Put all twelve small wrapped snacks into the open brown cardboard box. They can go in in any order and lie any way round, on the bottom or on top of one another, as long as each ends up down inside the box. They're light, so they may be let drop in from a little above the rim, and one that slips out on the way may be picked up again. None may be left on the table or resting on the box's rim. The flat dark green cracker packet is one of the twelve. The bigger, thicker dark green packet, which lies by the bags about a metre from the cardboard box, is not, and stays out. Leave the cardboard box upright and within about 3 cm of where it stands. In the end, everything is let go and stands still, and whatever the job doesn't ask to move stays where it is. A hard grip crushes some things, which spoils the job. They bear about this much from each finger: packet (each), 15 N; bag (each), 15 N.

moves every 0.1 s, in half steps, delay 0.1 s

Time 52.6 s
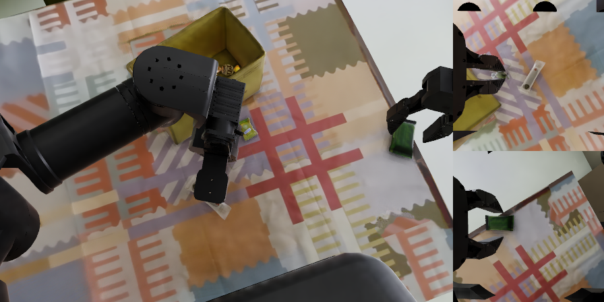C574 R593691314495598483403499525064e633587269 L494690302502600509402500519019e430610261

R512534498499500497495 L499472504501498498500
R506538496499500497495 L499460504501494496500
R500530496500500500495 L496442509502490494500
R501518496500502500495 L496430511503488493500
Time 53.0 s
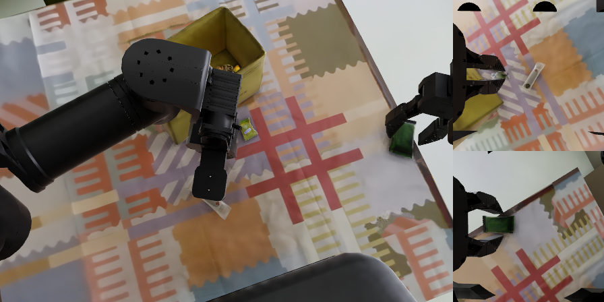C574 R595697315495598483403499525058e632589270 L494683302503600509401502516019e428608261

R503508499500502500495 L492418520504484489500
R503504499500500500495 L489412523503480486500
R503502499498500499495 L483412532504476484500
R501502498498500499495 L481416538505476483500
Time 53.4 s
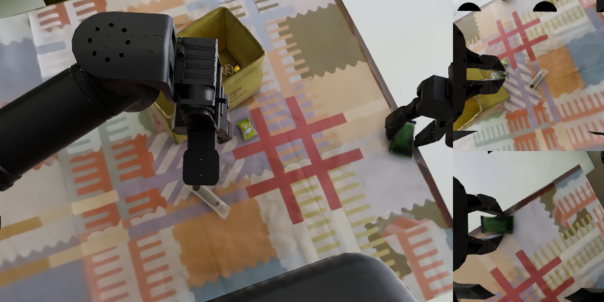C574 R595698314495598483403499526052e632589271 L492667306510599511401510502019e421602259

R500500500500500500495 L475424546502476484500
R500500500500500500495 L470430555502476484500
R502500501500500500495 L460452568502474484500
R502500501500500500495 L456470577500476483500
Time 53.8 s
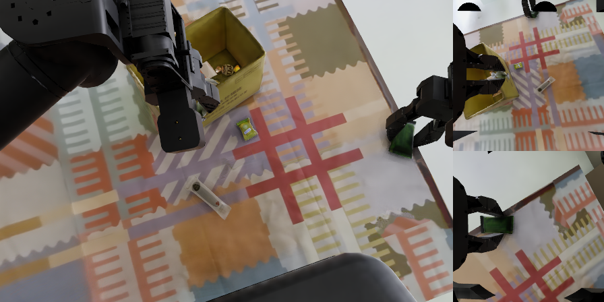C574 R595699314495598483403499526047e631590271 L487652316520597515404522486019e416598258

R500500500501500498495 L456494573499480487500e506488507
R500500500501500498495 L460506568498482488500
R500498500500500500495 L469516550498488493500
R500496500500500500508 L477518541498492493500
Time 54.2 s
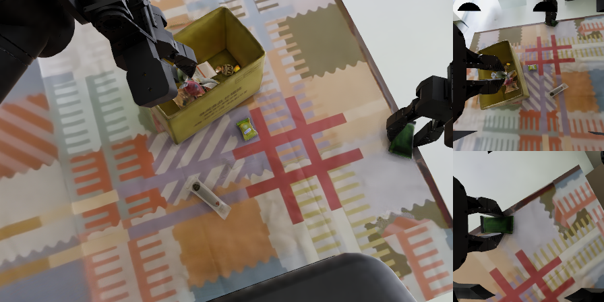C574 R595699314495598483403500525044e632589271 L478650330527595518409531473019e417596258

R502478501 L487514527
R500460500 L489512517
R499456504 L497506507
R497462503
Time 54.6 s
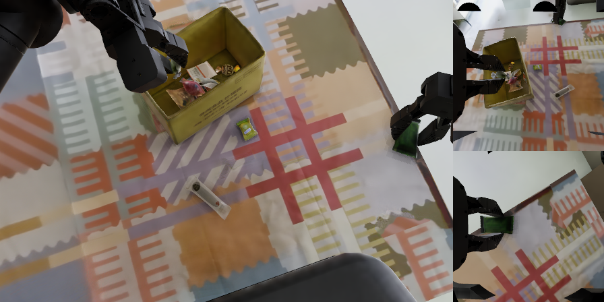C574 R595694314496598483403500526044e632588269 L475653335529594518411533470019e420596260

R497478501
R497492501
hold
hold
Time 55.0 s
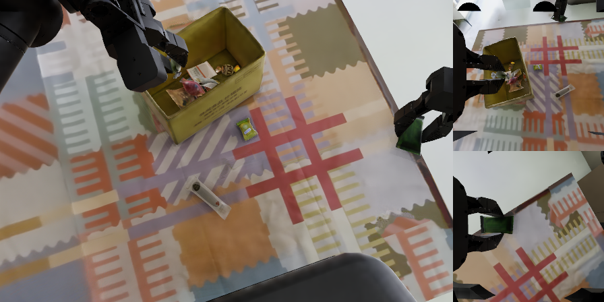C574 R595690314495598483403500526044e633586268 L475653335529594518411533470019e420595260

R495484502 L500500500500498500520
R492470503 L501500498500498500520
R470444512503502503500 L504498484497496501515
R448424518504502506500 L505496472495494502506
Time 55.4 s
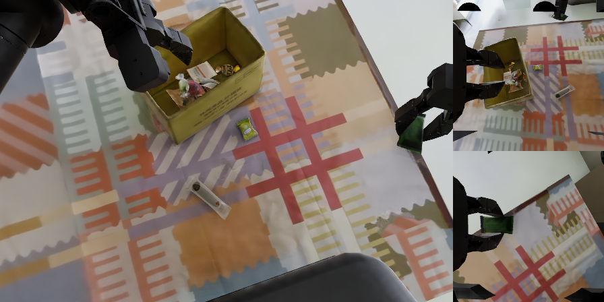C574 R593686314495598483403500526044e633585268 L476653334528594518411533469035e419596260

R415416531506504507500 L514494449493492502500
R391418536508506507500 L520492433490488503500
R369430538508506512500 L527496410488484504500
R363440541510506513500 L532502397487482506500
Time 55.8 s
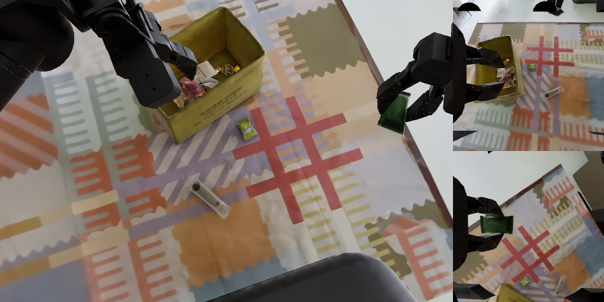C574 R576670320490599487405495531044e633584269 L478652324525596515413529459039e413598255

R362450540509506514500 L533516388485482505500
R360454539507506514500 L534528387485482505500
R357462540507506514500 L529550393484480507500
R353466541509506514500 L526562401486480509500
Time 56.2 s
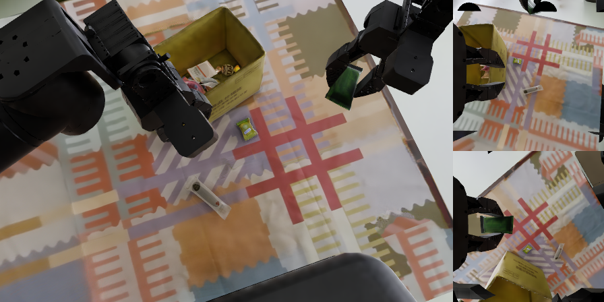C574 R548660329481598493408484536044e626591278 L484656303519598509420521443039e406602249

R355472540507506514500e430562558 L522578412484480509500
R354474537507506514500e419564558 L520586422484480509500e506526496
R352484536505508515500 L517594436486480509500e513526501
R356488538504506512500 L512596449488482508500
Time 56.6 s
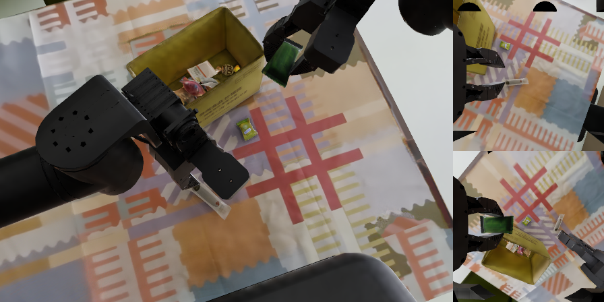C574 R519655338472596500412474540044e611601290 L488672288512599501430509430039e407609247

R372490535503504510500 L508582462489484506500
R388494529502504507500 L507568472489486506500
R423496521 L504544484494490504500
R450498512 L500530489497494503500
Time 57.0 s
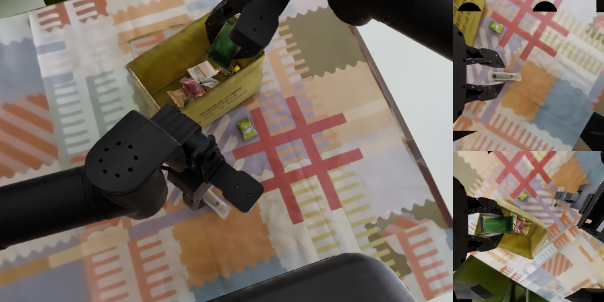C574 R495654344466594503415468542044e594607299 L490687282507600496437501422039e410615247

R479498509 L500514496
R493500502 L501504496
hold
hold
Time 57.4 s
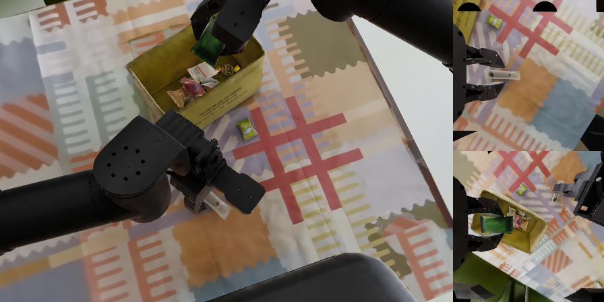C574 R491653346466594503415467542044e589607301 L490690281506600495438500421039e411616247

R500500500502500501522 L498508499500502500500
R500500500502500501522 L497518501500504500500
R505492493503496499517 L496530499498506499495
R508484490503494497507 L497536497498506499495
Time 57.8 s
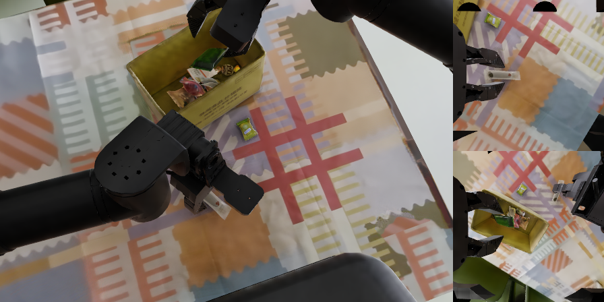C574 R491653345466594504415467542062e590607301 L490692281506600495437500423038e411617247

R514468482506488496496 L499530497500502500495
R517456474509482495495 L501524498500500500495
R529454460514476493495e533462498 L501514496500500500495
R537456446514472491495e543458494 L499510497499500502495
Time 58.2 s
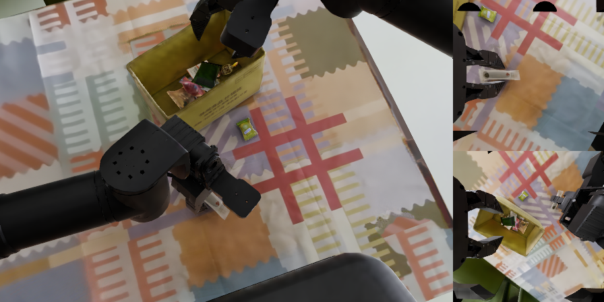C574 R494647340469595505410469531061e592604300 L489697281507600495435500424032e412618246

R546492439515470489495 L501504498500500500495
R545528436515468489495 L501502498498500499495
R539564445512468485495 L501500498498500499495
R530582456510468485495 L500500500500500500495
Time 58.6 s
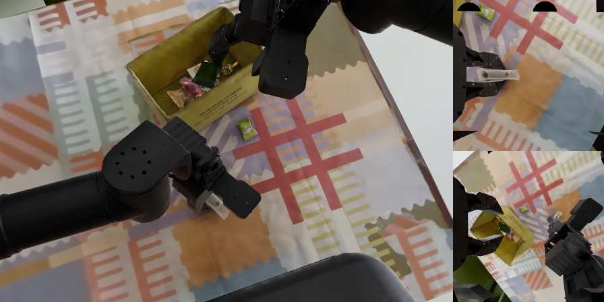C574 R502648329475596509404475508056e601600298 L490698281506600494435500424027e412619247

R522592466510468487495 L500500500500500500495
R520594471510466487495 L501500498500500500495
R516596476508468486495 L501500498500500500495
R511596478506468485500 L501500498500500500495
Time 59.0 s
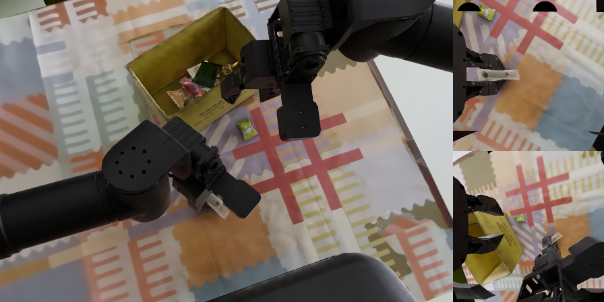C574 R507665323483598513403485482050e601604297 L490698281506600494435500424023e412619247

R507590481506470485500 L498500499500500500508
R506582485505472487500
R504566489504478491500 L498498499
R504554491503482493500 L500496500
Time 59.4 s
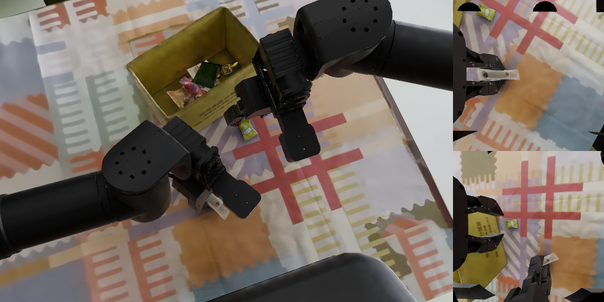C574 R509683321489598515408496462048e597608297 L490698281506600495435500424023e412619247

R501536492502488494500 L500478500
R500524494500492496500 L500460500
R500510496 L500456504
L499462504
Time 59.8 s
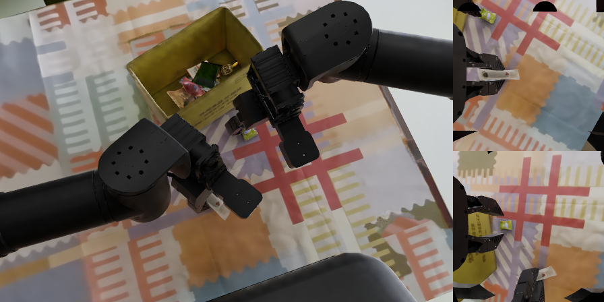C574 R509689320492599515411500455048e594610298 L490694280506600494435500424023e412617247

L497478503
L499490504
hold
hold
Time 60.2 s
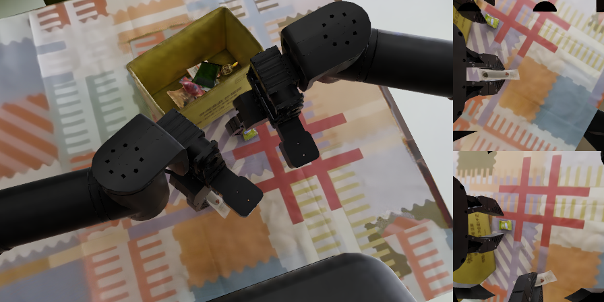C574 R509690320492599515411500455048e594610298 L490690281506600495435500424023e411616247

R497514503500500500495 L499492502
R495528507500500500495 L499486502
R498538506500500500495 L499470504501496498500
R501542503500500500495 L497456507501492498500
R503532499498500499495 L495440517503486497500
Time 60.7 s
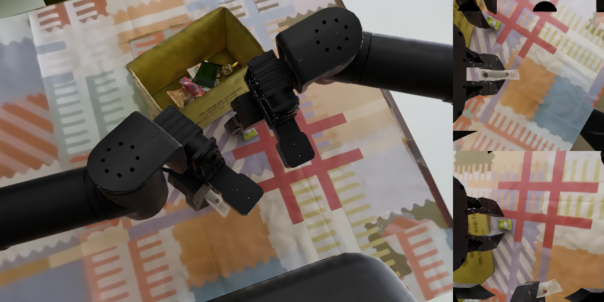C574 R508695321491598516411500454043e592612298 L489686281507600494436500423023e410614247

R503520497498500499495 L495430524506482496500
R500510500500500500495 L492420536507478494500e484458507
R503506499498502499495 L492416542507474492500e486454507
R501502498498502499495 L487420559510470491500
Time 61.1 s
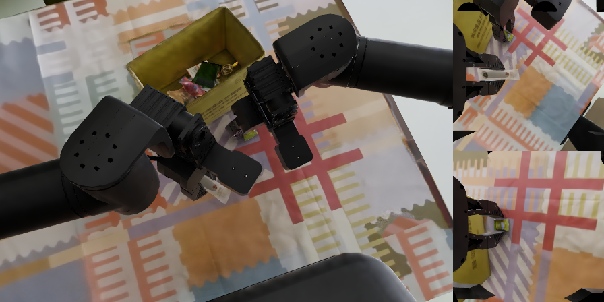C574 R508698321491598516411499454037e592613297 L488672286511599498448504415023e408609248

R503502499500500500495 L486426561508468490500
R500502500500500500495 L483438571506466490500
R503502499500500500495 L481444576505466487500
R503502499500500500495 L478456582505466487500e500482506
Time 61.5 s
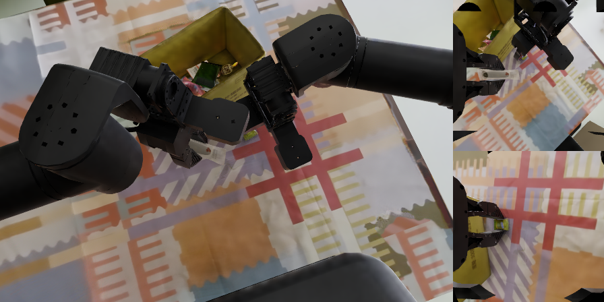C574 R508698321491598515411499454031e592613297 L485658298517598506470511405023e407604249

R502502501500500500495 L479464586505468487500e505484509
R500500500500500500495 L477474592503470488500
R500500500500500500495 L476482594503470488500
R502500501500500500495 L479492586503474488500
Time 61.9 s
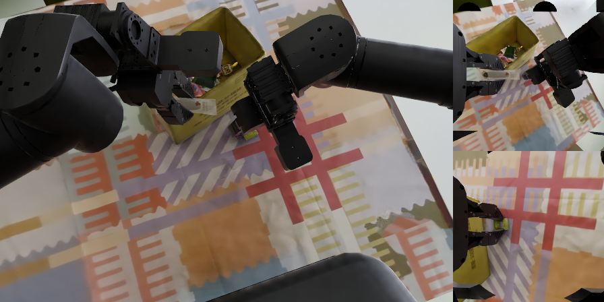C574 R508698321491598515411499454027e592613297 L481652316524596513493515401023e408602251

R500500500500500500495 L480498578500478489500
R500498500500500500508 L484502562500484494500
L486502551500488494500
R500480500 L493502534500494496500
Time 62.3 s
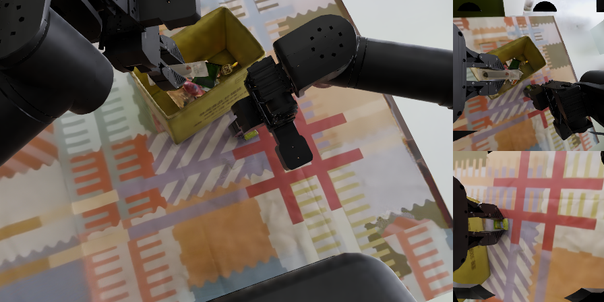C574 R508698321492598515411499454026e592613297 L477651330528594517508516402023e412603253

R500460500 L493502523
R496454505 L499500513
R496460505 L500500506
R499476502
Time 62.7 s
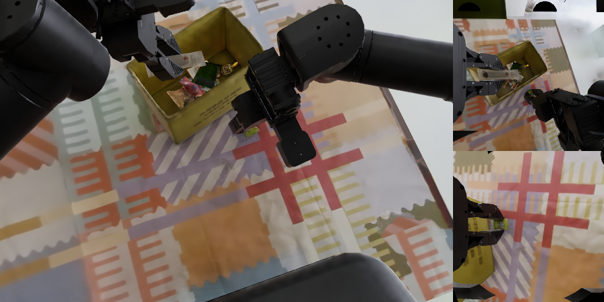C574 R509692321492599515411499454026e593611298 L476652334529594517510515402023e413603254

R499490502
hold
hold
hold
R497486501 L498498499502500501524
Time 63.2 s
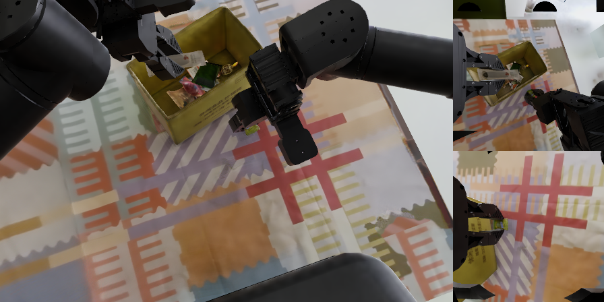C574 R509690321492599515411499454026e593610298 L476652334529594518510515402023e413603254

R497474501500502500500 L498498499502500501524
R496444505499508502500 L480498490501498503518
R495420507496514505500 L462498483502498505506
R490390515494522509500 L433498467505498509500
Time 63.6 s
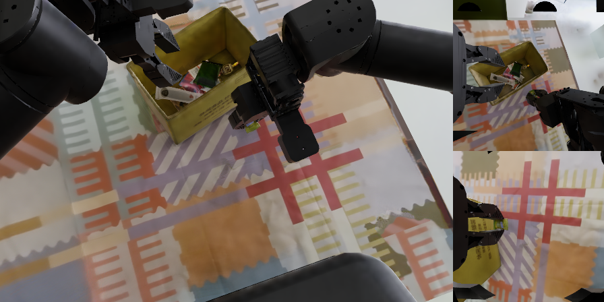C574 R508682320492599513409498458026e594608299 L474651333528594519510517402045e411603252

R490374520494528509500 L414498455508498512500
R483366526494532510500 L395504445509496514500
R480368529491534512500 L389508439509498514500
R470376544489536511500 L383510437509498514500
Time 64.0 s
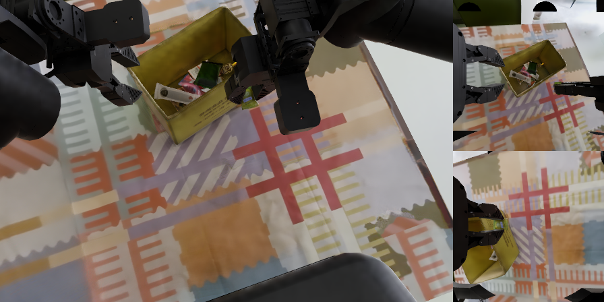C574 R506658323489599509403491478026e595600300 L455651324519595525510524403046e398602240

R463382556490538509500e469442524 L385512437511498515500
R445448573490536509500e449458525 L387514438511496515500
R438508592491532507500 L388516436509496516500
R452558571490524503500 L403514447507498514500e471498405
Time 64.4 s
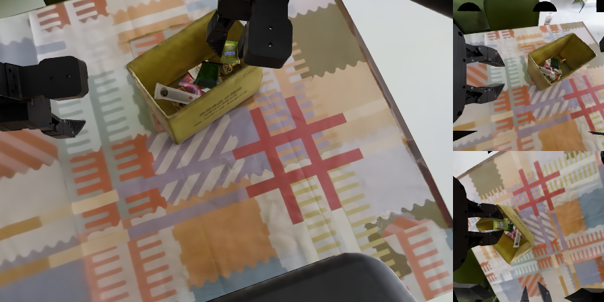C574 R497641336483598504402483505026e589593304 L430654312508594533509532406046e386600219

R462568552493518502500 L421512456506500511500e481498417
R478558528496512500500 L448508469504498506500
R488540515496506500500e483498504 L465504480503498503500
R495518507e494490504 L487500490
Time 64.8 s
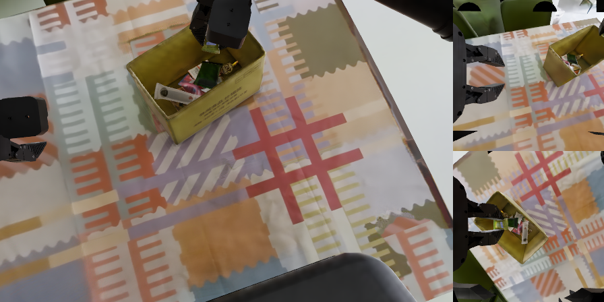C574 R491652346482598502403482517026e580596306 L415656304501593537508537407046e382599204

R500504504 L495500496
hold
hold
hold
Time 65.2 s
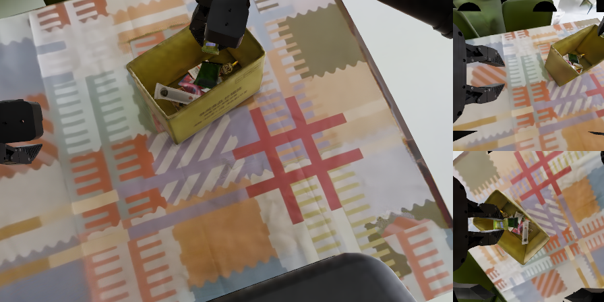C574 R490654347482598502403482518026e579595307 L414656304501593537508537408046e382598202

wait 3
R500500500502500501521
R503500499502500501521
R527498498506500500516
R547494495512502503507
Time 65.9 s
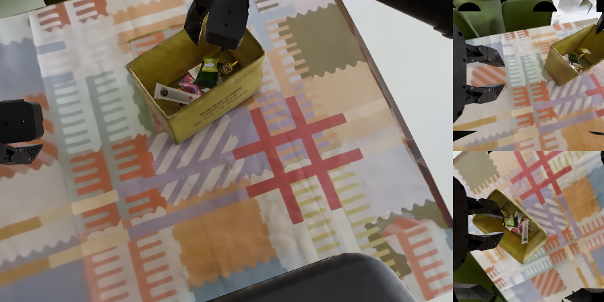C574 R491653346482598503403481518043e582594306 L414656304501593537508537408046e382599202

R582490487520502504500
R609490481526502506500
R614494478526502506500
R608496478524502505500
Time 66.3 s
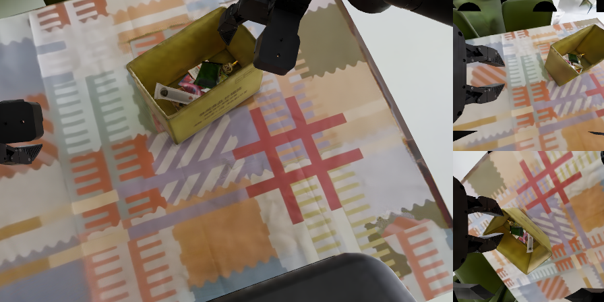C574 R508651344478596518404475516047e601593299 L414656304501593537508537408046e382598202

R576498483517502505500
R550500488510502502500
R521502491
R508500497
